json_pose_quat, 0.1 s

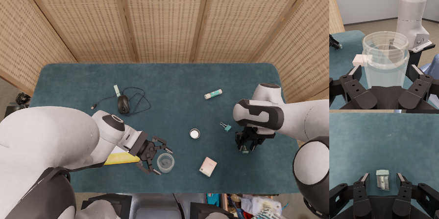R 359 -383 27, -56 -4 -83, -9 100 1, 48. L 242 -6 132, -39 -85 -35, -91 41 0, 85. Camera 173 -8 883, 37 3 -93, 10 -100 0
{"right": {"position": [0.359, -0.383, 0.027], "rotation": [0.292, 0.045, -0.955, 0.008], "gripper": 0.048}, "left": {"position": [0.242, -0.006, 0.132], "rotation": [0.481, 0.445, -0.689, 0.310], "gripper": 0.085}}

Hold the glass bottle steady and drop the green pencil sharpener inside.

{"right": {"position": [0.360, -0.384, 0.027], "rotation": [0.291, 0.045, -0.956, 0.011], "gripper": 0.044}, "left": {"position": [0.242, -0.005, 0.132], "rotation": [0.480, 0.445, -0.689, 0.311], "gripper": 0.081}}
